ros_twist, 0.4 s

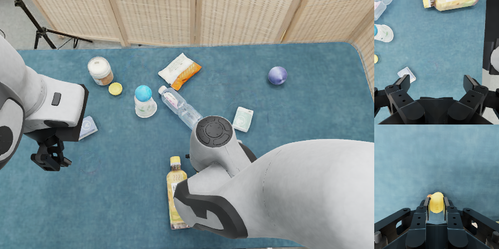R 347 -41 36, -1 0 -100, -99 -14 1, 20. L 327 251 299, -2 -2 -100, -100 -4 2, 85. Camera 166 -6 836, 38 3 -93, 8 -100 0

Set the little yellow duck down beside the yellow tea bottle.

right_twist: {linear: {x: 0.000, y: 0.001, z: -0.001}, angular: {x: 0.00, y: -0.01, z: 0.00}}
right_gripper: {position: 0.006}
left_twist: {linear: {x: 0.000, y: 0.000, z: 0.000}, angular: {x: 0.00, y: 0.00, z: 0.00}}
left_gripper: {position: 0.083}
